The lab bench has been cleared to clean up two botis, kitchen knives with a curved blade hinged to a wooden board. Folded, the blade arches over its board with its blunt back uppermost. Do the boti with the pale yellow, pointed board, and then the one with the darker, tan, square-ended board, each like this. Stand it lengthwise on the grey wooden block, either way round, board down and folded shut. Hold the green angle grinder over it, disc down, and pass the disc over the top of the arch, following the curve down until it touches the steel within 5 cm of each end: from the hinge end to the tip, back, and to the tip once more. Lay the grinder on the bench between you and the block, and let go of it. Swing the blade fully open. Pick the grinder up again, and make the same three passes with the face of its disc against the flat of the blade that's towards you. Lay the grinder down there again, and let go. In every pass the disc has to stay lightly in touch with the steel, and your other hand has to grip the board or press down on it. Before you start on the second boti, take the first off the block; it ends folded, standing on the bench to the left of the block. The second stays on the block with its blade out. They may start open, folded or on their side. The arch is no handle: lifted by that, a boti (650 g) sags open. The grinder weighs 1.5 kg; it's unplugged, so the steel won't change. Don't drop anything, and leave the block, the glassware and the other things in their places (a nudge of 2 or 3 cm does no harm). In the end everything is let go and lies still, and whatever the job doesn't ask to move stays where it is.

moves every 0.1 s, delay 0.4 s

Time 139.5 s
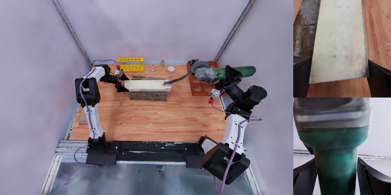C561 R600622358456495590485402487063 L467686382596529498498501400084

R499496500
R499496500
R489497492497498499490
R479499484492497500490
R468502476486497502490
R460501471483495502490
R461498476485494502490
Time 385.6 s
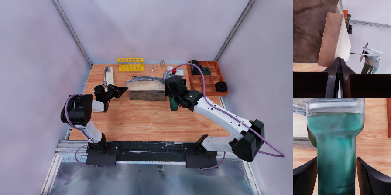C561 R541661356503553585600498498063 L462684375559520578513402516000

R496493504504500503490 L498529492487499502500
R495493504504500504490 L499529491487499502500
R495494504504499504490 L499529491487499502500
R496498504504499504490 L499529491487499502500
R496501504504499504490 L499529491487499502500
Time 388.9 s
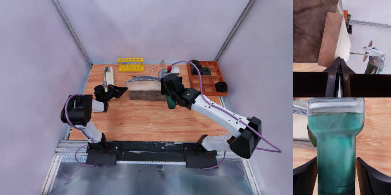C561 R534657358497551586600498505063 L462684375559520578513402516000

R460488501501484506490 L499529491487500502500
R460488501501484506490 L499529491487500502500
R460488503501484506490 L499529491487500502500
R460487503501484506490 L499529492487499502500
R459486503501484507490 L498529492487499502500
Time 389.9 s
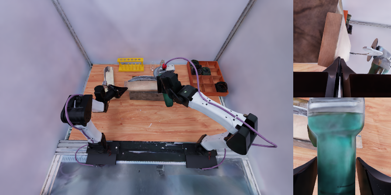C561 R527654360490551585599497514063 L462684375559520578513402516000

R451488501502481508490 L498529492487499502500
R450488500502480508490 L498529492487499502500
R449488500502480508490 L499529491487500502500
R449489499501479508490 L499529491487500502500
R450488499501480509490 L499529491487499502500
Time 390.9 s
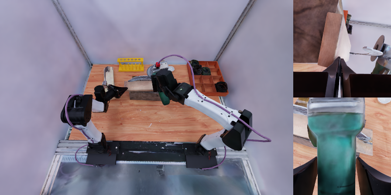C561 R519653361481551584597496524063 L462684375559520578513402516000

R450489497502480509490 L499529492488499502500
R451488497502480509490 L499529492487499502500
R451488497502481509490 L498529492487499502500
R450488497502480509490 L499529491487500502500
R450488496502480509490 L499529491487500502500
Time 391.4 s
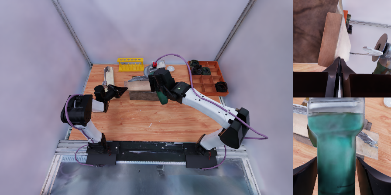C561 R515653362477551583596496529063 L462684375559520578513402516000

R453488496502481509490 L499529491487500502500
R453488495502481510490 L499529492487499502500
R452488495502481510490 L499529492488499502500
R450488494502480510490 L498529492487499502500
R448488494502480510490 L499529491487500502500
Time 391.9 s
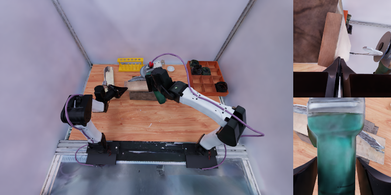C561 R510653363473551581594496534063 L462684375559520578513402516000

R447488493502479510490 L499529491487500502500
R447488492502479510490 L499529491487500502500
R447488492502479510490 L499529492487499502500
R447488492501479510490 L498529492487499502500
R446488492501479511490 L498529492487499502500
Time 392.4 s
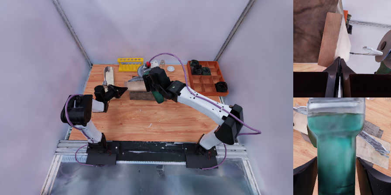C561 R507653363469551580593496538063 L462684375559520578513402516000

R450488492501480511490 L499529491487500502500
R451489491501481510490 L499529491487500502500
R451489491501480510490 L499529491487500502500
R448489491501480510490 L499529492487499502500
R447489490501479511490 L498529492487499502500
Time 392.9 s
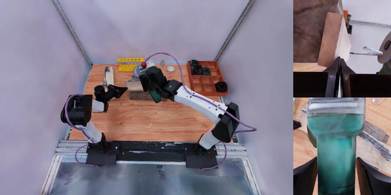C561 R502652363466551579590495542063 L462684375559520578513402516000

R447490490500479511490 L498529492487499502500
R448489489500479510490 L499529491487500502500
R449488489500479510490 L499529491487500502500
R450488489501479510490 L499529491487500502500
R453488488501480510490 L499529492487499502500
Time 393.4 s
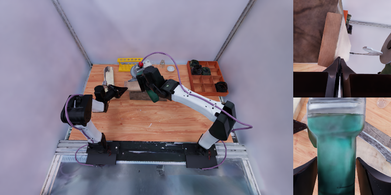C561 R497653364462550578589495546063 L462684375559520578513402516000

R453488488501480510490 L498529492487499502500
R452490489501480510490 L498529492487499502500
R451491489501479510490 L499529491487500502500
R450492489501479510490 L499529491487500502500
R451491488501479510490 L499529491487500502500
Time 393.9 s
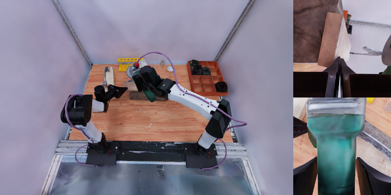C561 R492653364458551575586495551063 L462684375559520578513402516000

R452491488501480510490 L499529492487499502500
R453490488501480510490 L499529492487499502500
R454490488501480510490 L498529492487499502500
R458489488501481510490 L499529491487500502500
R458490488501482510490 L499529491487499502500
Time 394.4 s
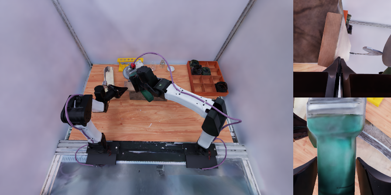C561 R487655365455551573583495555063 L462684375559520578513402516000

R459492488500482510490 L499529491487499502500
R458493488500482510490 L499529491487500502500
R457494488500482510490 L499528491487500502500
R461492487501483510490 L499529491487500502500
R465484487501484510490 L499529492487499502500
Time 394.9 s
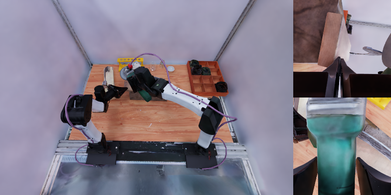C561 R483657365452551571581495558063 L462684375559520578513402516000

R469478488501485510490 L498529492487499502500
R471473488501486510490 L498529492487499502500
R471469488502487510490 L499529491487500502500
R472465489502487510490 L499529491487500502500
R473462489503488511490 L499529491487499502500
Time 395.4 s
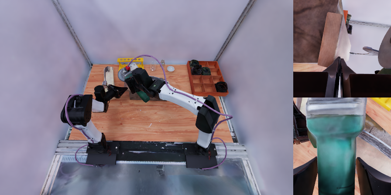C561 R480660365450552570579495561063 L462684375559520578513402516000

R473459490503489511490 L499529492487499502500
R473458491504489512490 L498529492487499502500
R474456491504490512490 L499529491487500502500
R474455491505491513490 L499529491487500502500
R476454491505491513490 L499529491487499502500
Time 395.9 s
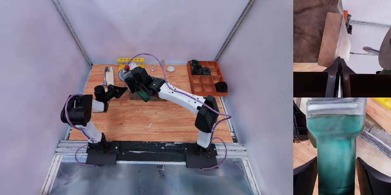C561 R480659365451554569579494561063 L462684375559520578513402516000

R477455491506492513490 L498529492487499502500
R478454491505492513490 L498529492487499502500
R478455491505492513490 L499529491487499502500
R477456491505492513490 L499529491487500502500
R475458492506491514490 L499529491487499502500
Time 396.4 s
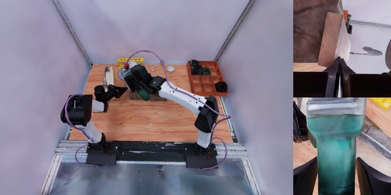C561 R480655365452554569579493560063 L462684375559520578513402516000

R475461492505491514490 L499529491487499502500
R475463491505490514490 L499529491487499502500
R474463491505490514490 L499529491487500502500
R475463492505490514490 L499529491487500502500
R476464494505491514490 L499529491487500502500
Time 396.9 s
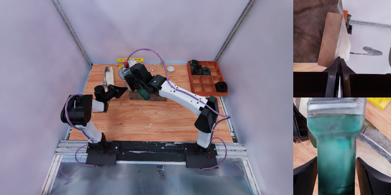C561 R481653365454554570580492559063 L462684375559520578513402516000

R479468496505492513490 L499529492487499502500
R484473499505494512490 L498529492488499502500
R488477502505496510490 L499529492487499502500
R491477504505498509490 L499529491487499502500
R492477506506499509490 L499529491487500502500
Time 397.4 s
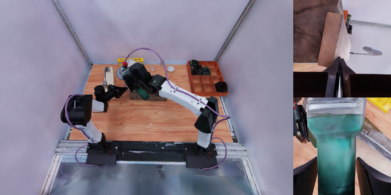C561 R478650363450553568578494562063 L462684375559520578513402516000

R493477507506500509490 L499529491487499502500
R493476508506500509490 L499529491487500502500
R493476508507501509490 L498529492487499502500
R493478509507501509490 L499529491487499502500
R492480509506501508490 L499529491487499502500
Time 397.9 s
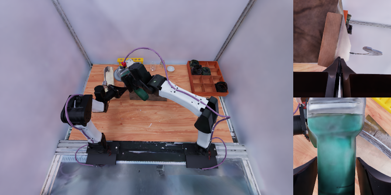C561 R476650361446553565575497566063 L462684375559520578513402516000

R491484510506501508490 L499529491487499502500
R490487510506501507490 L499529491487499502500
R489488509505500507490 L499529491487500502500
R489488509505500507490 L499529491487499502500
R492489500507495508490 L499516494492499502500
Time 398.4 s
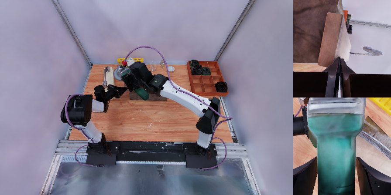C561 R477647360445552565575498566063 L462684375559520578513402516000

R495489490508489510490 L498504497497499502500
R504492479508484509490 L498501497497499502500
R510491471508479509490 L499500497496499502500
R508485474509479510490 L499498497496499502500
R506482476510478511490 L499496498497499502500
R504482477510477512490 L498495499
R502487477510477511490 L498493499
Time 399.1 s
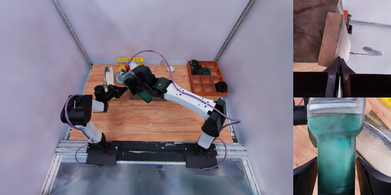C561 R481651354441554560570497571063 L462684375559521578513402516000

R503494474508476509490 L499490500
R503501471506475507490 L499487501
R502506470505474506490 L499484501
R504510468504473505490 L499477502
R506513466502472504490 L499470504503500501500
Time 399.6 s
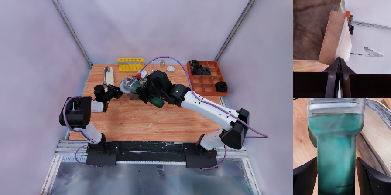C561 R494650342430553548555497583063 L462684374558524578514403520000

R508517463501472503490 L499464505504500501500
R500515471500476503490 L499464508506500501500
R499521469498476502490 L499456509509500501500
R499527467496475501490 L499452509509500501500
R501531466496475501490 L499448509509500501500
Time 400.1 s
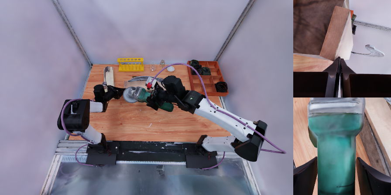C561 R504651331421551535537494593063 L461683372557529577514404526000

R503541465494476500490 L497445509511501501500
R501547465493477500490 L494447509511501501500
R495544470493479501490 L493456507510501501500
R489549475493481502490 L495461505513504503500
R485550480493483504490 L494463505517507505500
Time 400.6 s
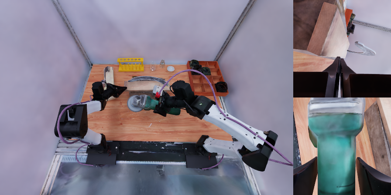C561 R511655321418552524523491597063 L461677372557531576515405527000

R482545484494485506490 L496463506519508505500
R480546485495486507490 L496462507523509507500
R478545485496486508490 L498464507525511508500
R477540486497486509490 L497466507525511508500
R478542486496487509490 L497466509528512509500
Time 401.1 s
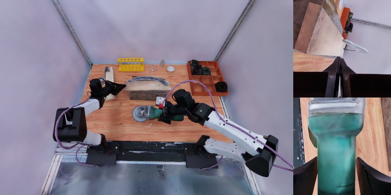C561 R517670315420557516514493599063 L460672373559530575518405524000

R478544485496487508490 L497466509531513511500
R478536485495487508490 L498467508528511509500
R479534483494487506490 L498467508530512510500
R481530483494487506490 L498467507531514511500
R481522484495488507490 L497467508534516512500
